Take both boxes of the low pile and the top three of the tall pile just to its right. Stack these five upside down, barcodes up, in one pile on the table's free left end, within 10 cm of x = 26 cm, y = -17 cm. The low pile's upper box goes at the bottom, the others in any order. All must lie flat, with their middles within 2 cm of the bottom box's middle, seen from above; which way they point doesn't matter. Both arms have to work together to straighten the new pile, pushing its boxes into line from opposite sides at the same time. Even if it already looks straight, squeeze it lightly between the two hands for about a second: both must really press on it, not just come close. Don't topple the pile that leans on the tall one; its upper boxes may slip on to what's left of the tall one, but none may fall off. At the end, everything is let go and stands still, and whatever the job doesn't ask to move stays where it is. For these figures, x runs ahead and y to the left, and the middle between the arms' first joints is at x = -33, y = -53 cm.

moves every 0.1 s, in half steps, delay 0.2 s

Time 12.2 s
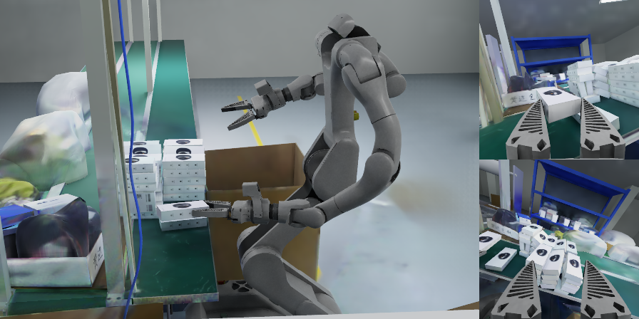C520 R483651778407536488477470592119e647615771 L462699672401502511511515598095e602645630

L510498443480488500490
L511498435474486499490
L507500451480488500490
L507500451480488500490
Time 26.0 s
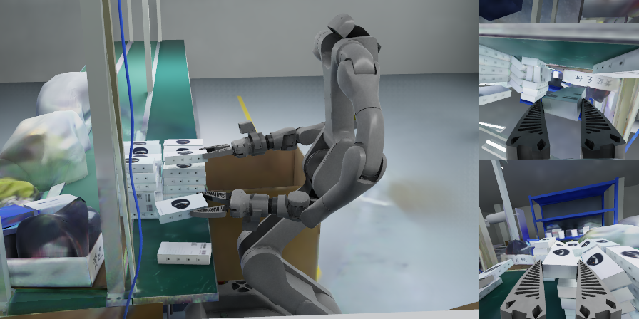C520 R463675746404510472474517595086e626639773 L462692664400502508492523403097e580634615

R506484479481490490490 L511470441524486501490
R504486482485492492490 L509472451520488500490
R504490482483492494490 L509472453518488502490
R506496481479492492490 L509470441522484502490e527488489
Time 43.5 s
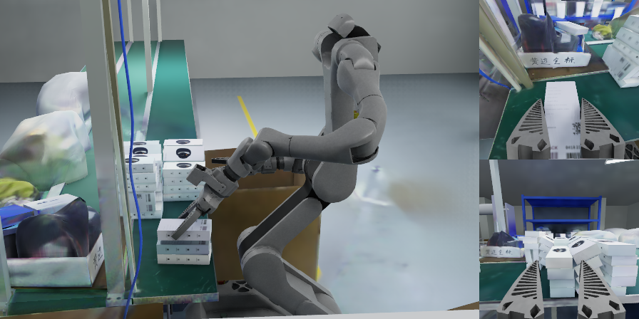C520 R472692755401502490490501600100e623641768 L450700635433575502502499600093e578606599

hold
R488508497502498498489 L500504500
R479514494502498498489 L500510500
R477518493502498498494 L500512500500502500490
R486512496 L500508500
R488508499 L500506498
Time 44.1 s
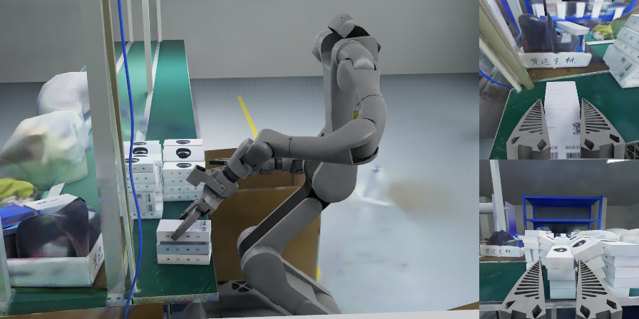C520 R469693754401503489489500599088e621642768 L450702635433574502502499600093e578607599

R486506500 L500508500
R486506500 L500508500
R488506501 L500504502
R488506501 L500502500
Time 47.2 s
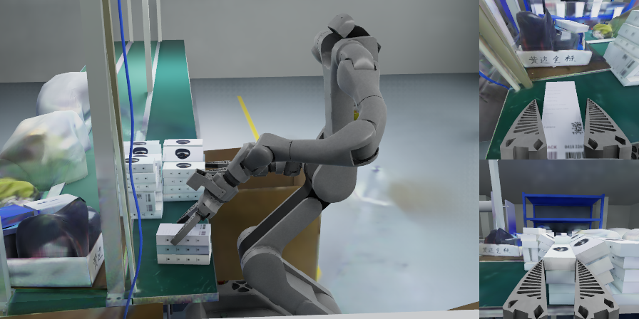C520 R464694753401503488488500599076e618644769 L449701635432573503502498600119e579607599

R523482478487486494490 L512474517520496504500
R522472468475484489490 L512474538531492507500e544510501
R523464456471482487490 L517480546537490510500e554524506
R523466456469484487490 L526494557539490508500
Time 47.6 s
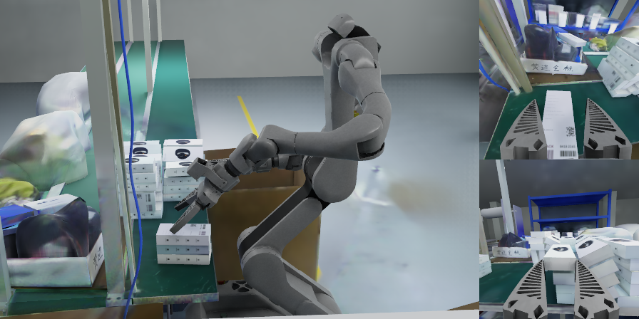C520 R467691750402504479479508597076e622642772 L448691636429570508499487599119e583603597

R521472460467486486490 L526494555539490508500
R516478464465486486490 L520488553541490509500
R512484465465488486490 L522488557541490509500
R507488471465490486490 L521488561539490510500
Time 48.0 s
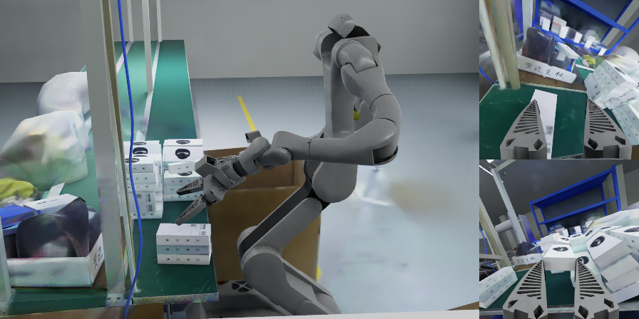C520 R471684741406507466470536589076e627639776 L451685647421558521493458591119e594609599

R505490474465492486490 L525490567541490511500
R505490474465492486490 L525490569541488511500
R505490474465490488490 L525490569541488511500
R505490474465490488490 L524488571541488513500
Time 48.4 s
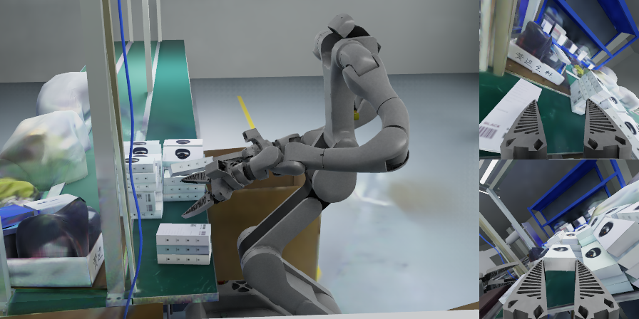C520 R472682735409507459470560575076e628639777 L455682659416545529491435575119e603617604

R503488474465492488490 L523486567539488512500
R501486472465492488490 L523486567539488512500
R501486474465490488490 L521484565539488512500
R501486474465490488490 L521486563539488512500
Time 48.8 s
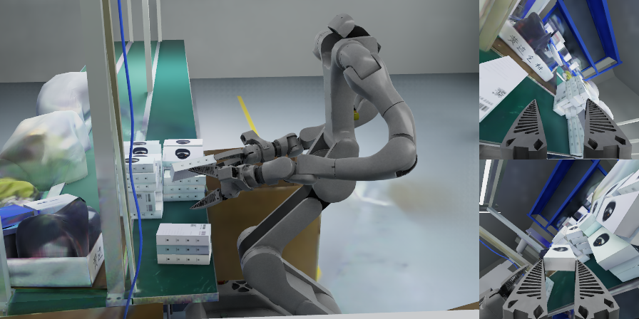C520 R473681730412504453473577558076e627639778 L459680671411531532492418557119e611627612

R501488474465492488490e485510486 L519488561539488512500
R501488474465492486490e484510484 L519488561539488510500
R501488474463492486490 L520488559537488510500e531544582
R503486474463490488490 L519488561537488512500e529542588
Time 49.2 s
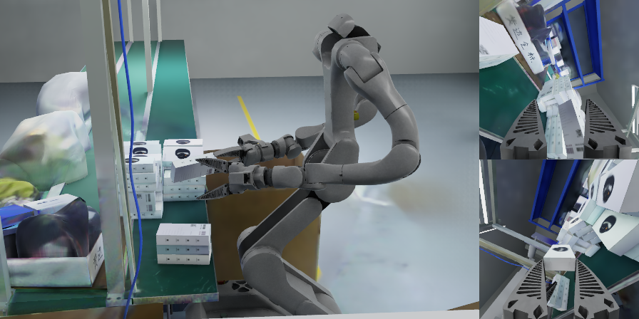C520 R474679724415499447479593532076e624641777 L463676686406512531497404528119e618637627

R503488474463490488490 L520490557535488510500
R501488474465492488490 L517492548531488509500
R500490478471494491490 L493494529517494506500
R500490484475494491490 L470500515506498501500
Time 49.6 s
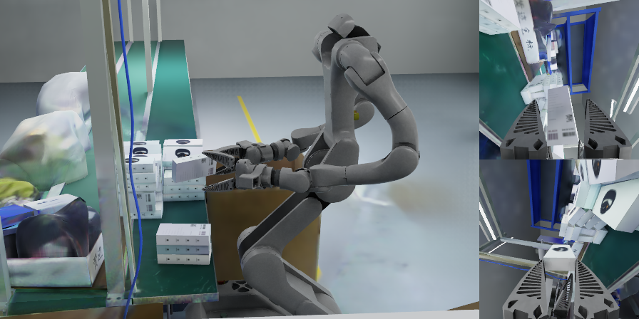C520 R475677720418493443486599508076e621643776 L467673696404500526502400507119e621643639

R499494492486496496490 L459496510
R498496498 L460498514
R498496500 L464498514
L470498513
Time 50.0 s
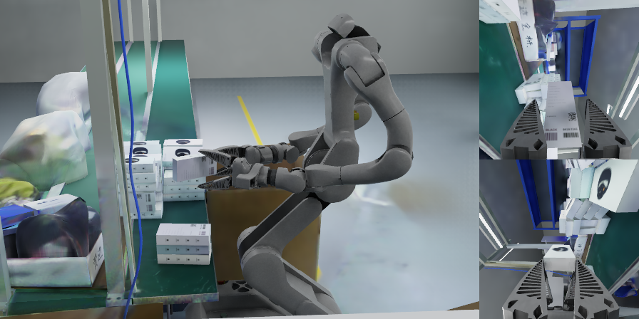C520 R475675717420489441491599494076e618645775 L461673699403497524504400503119e618647644

L481500512
L485500510
L487502511
L489502511
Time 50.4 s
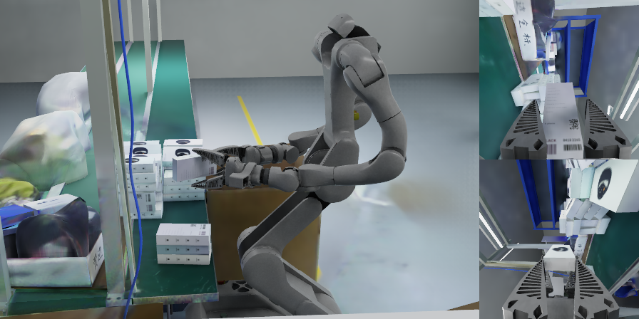C520 R475675717420489441491599494076e618645775 L457672700403497524504400502119e614649645

L491502511
L491502509
L489502509
L489502511
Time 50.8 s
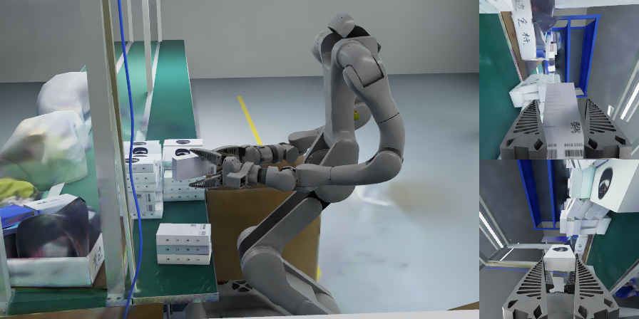C520 R475675717420489441490599494076e618645775 L455672701403497524504400502119e612650646

L495500510
L499500508
L501502508
L501502508
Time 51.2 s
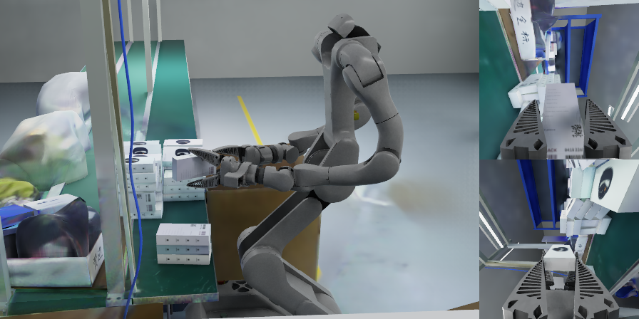C520 R475675717420489441490599494076e618645775 L453672701403497524504400502119e611650646

L501500508
L500500504
hold
hold
hold
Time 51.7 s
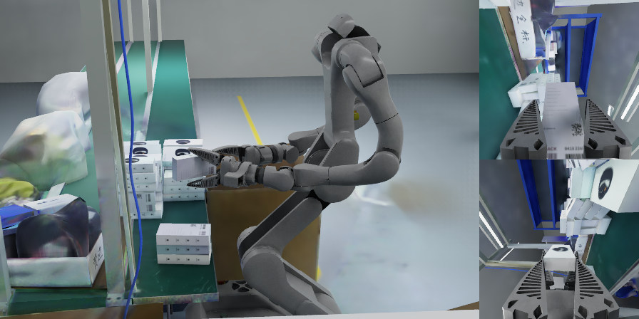C520 R475675717420489441490599494076e618645775 L453672702403497524504400502119e611650646

hold
L500502500500500500460
L500500500500500500460
L500500500500500500460
L500498500500500500460
L500498500500500500460
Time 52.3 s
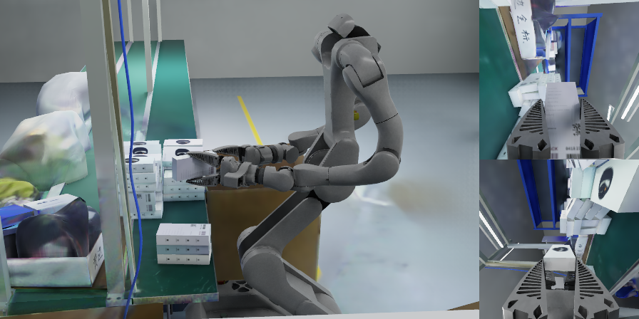C520 R475675717420489441490599494076e618645775 L453673702403497524503400502093e610650646

L500498500500500500460
hold
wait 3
R500502500500500498526
R500502500500500498526
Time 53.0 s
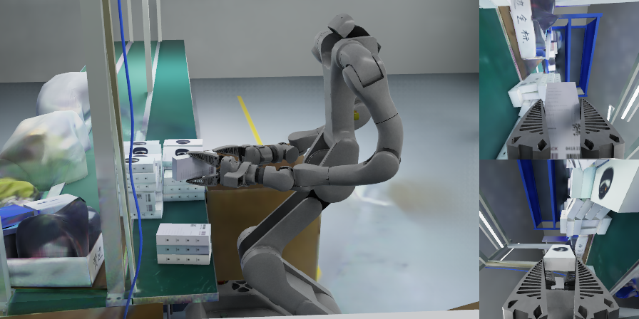C520 R475675717420489441490599494076e618645775 L453672702403497524503400502093e610650646

R500504500500500498525
R502504500500500500505
hold
hold
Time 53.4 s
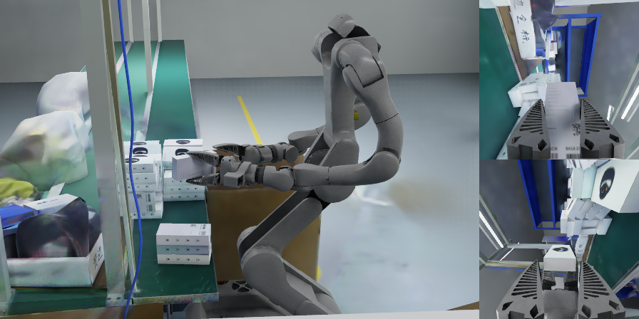C520 R475675717420489441490599494100e618645775 L453672702403497524503400502093e610650646

hold
R509502511508504503500 L494502477492502499490
R520506520516506504500 L487502452482506496490
R517512530525508507500 L485500436473508491490
R510518535533510510500 L490496441467510490490
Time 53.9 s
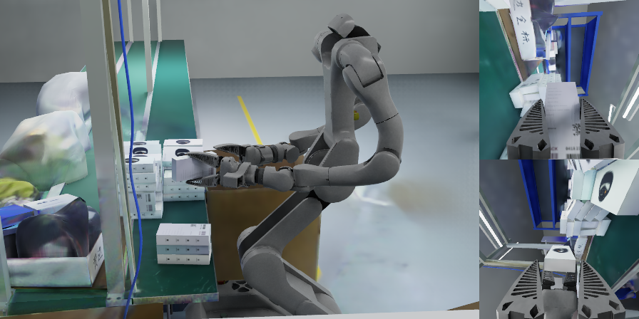C520 R476675718419490442489599498100e619644775 L452673699403499525502400506093e610649644

R502522540535512510500 L494496447465512490490
R500522540535512510500 L497500451465512490490
R498520538535512510500 L497498451465512490490
R498520536535512510500 L497498451465512490490
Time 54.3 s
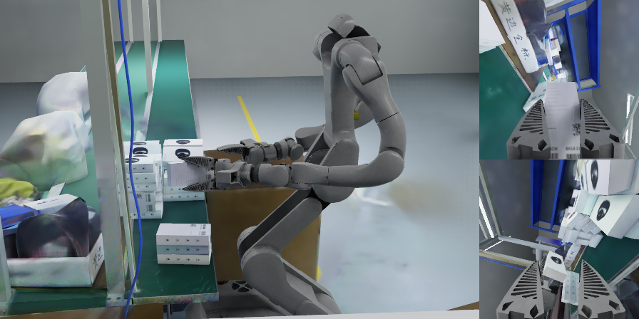C520 R477679726415498447482595524100e625640776 L451674686406515531495405531092e609642628

R500520536535514510500 L495498451465512490490
R500520536533514510500 L495498451463512488490
R498518538533512510500 L495498451463512488490
R498520538535512510500 L495496451465512490490e477456455
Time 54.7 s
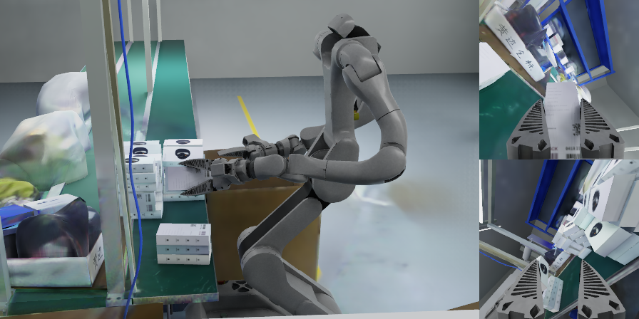C520 R476682732411503454479586546100e628638775 L450675677410528532492415552092e606634618

R500520536535512510500 L496498449465510490490e474456461
R500520536533512510500 L495498451465510490490
R500520536533512510500 L495496451465512490490
R500520536533512510500 L494494447465512490490
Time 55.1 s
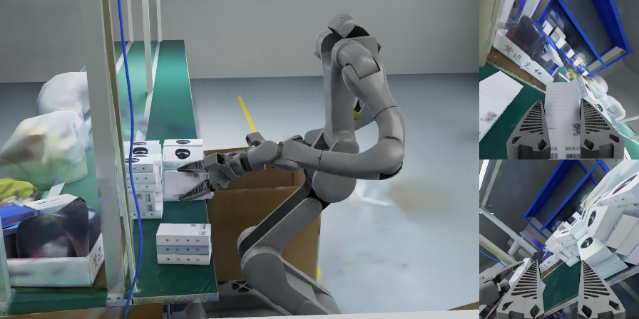C520 R476686741407507463478568570100e630636773 L450676666416545529490434574092e600624608

R500520536533512510500 L494496445463512490490
R498520536535512510500 L492496443463510490490
R496518536535512512500 L490496443463510490490
R494514536533512512500 L490496443465510490490
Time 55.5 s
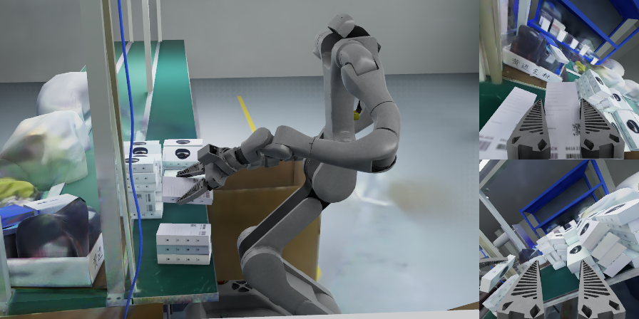C520 R476691749404509473480547586100e629636770 L450676656422559523492455589092e593614601

R492518533533512512500 L492504441465510490490
R491518529533512512500 L493514439463510490490
R488520517529510509500 L494524443467508492490
R487518507523508509500 L491522451474506495490
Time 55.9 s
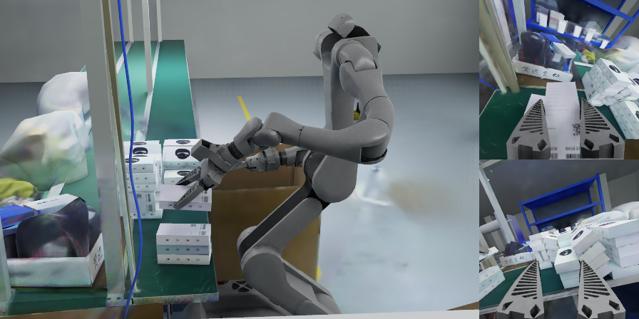C520 R475695755402507482484523596100e626638767 L450680646429570513497478598092e586606598

R488516503517506506500e475518505 L494524463482504496490
R490512501513506506500e481516512 L493518469486502496490e488508503
R492506497508502505500 L494508479490502499490e494510503
R494504497506502503500 L495510487494500499490
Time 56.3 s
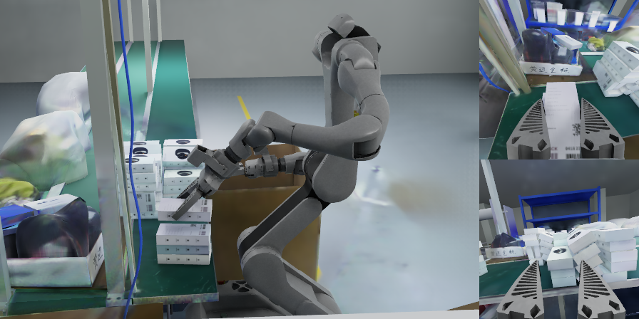C520 R473699756401505488489509599100e622641765 L450686639433574505500493600092e581604597

R494502497508502503500 L497514490496500500490
R494504497506502503500 L497512488496500500490
R494502499506502503500 L497510490
R496502502e492508513 L497508492496500500490
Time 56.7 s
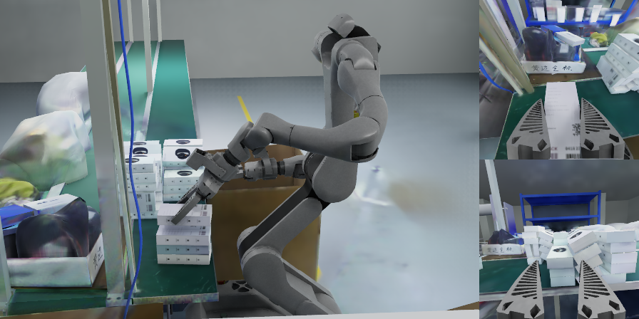C520 R473700756401504489490505599100e620642766 L450688637433574503501496600092e580605598

R496502502504502502500e492508515 L497508492
L495504491496500500490
R496500498504500502500 L495506491
R496500496 L495504491
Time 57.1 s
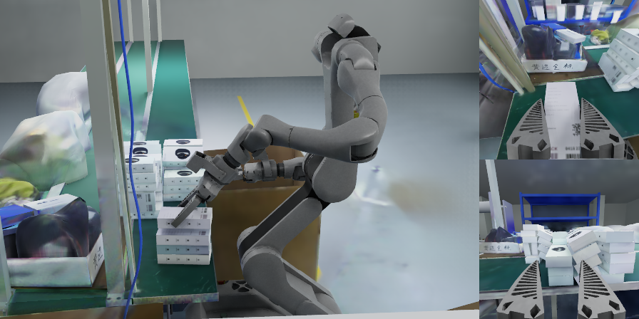C520 R472701757400504491491502600100e618643767 L450691636434575502502499600092e580605598

R496498498 L497500494
R498496498 L496498498
R498496498 L496498498
R498496498 L496498498
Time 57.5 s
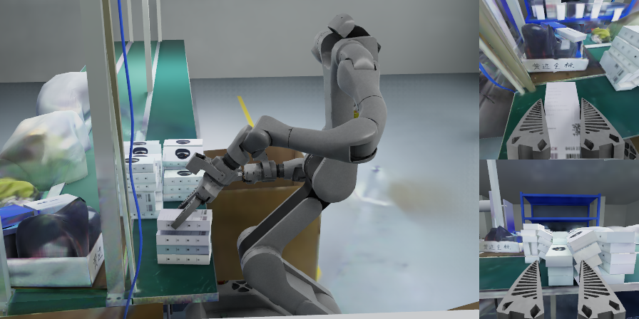C520 R472701756400503491491501600100e618644767 L450692635434575502502500600092e579606598

R498496498 L496498498
L496498498
L496498498
hold
hold
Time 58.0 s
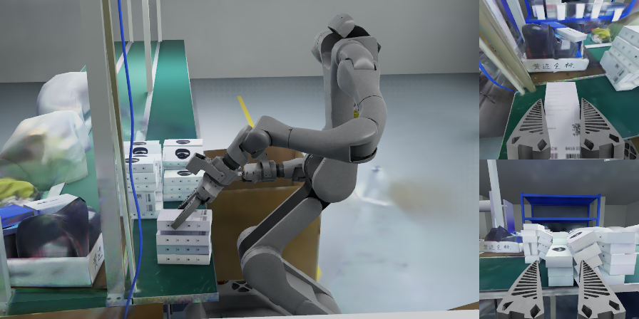C520 R472701756400503491491501600100e617644767 L450692635434575501502499600092e579606598

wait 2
R488506497502500500489 L500506500
R478512496502500500489 L498510500
R474514497502500500495 L500514502
R484508500 L500508500
R486504502 L500506500498500500490
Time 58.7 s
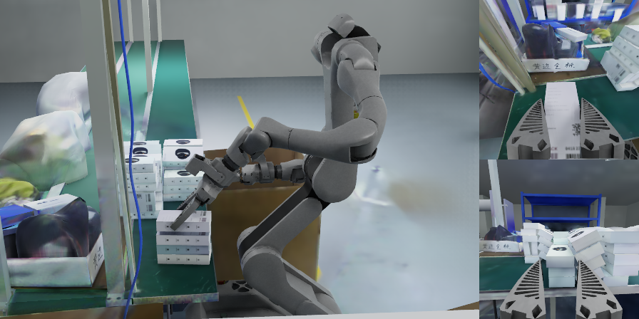C520 R469702755400503491491500600088e615645767 L450693635434575501501500600092e579606598

R486504502 L500506500
R486504502 L500506500
R487506505 L500506496
R489506505 L500506496
